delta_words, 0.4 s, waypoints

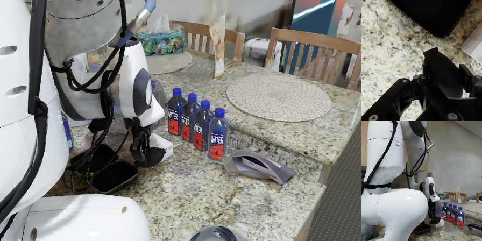R -102 549 709, 6 99 13, 11 -14 98, 45. Camera 659, 0 52 85, 100 0 0

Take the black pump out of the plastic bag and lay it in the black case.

R left 104 down 8 tipnear 7 ccw 20 tipleft 2 close 40
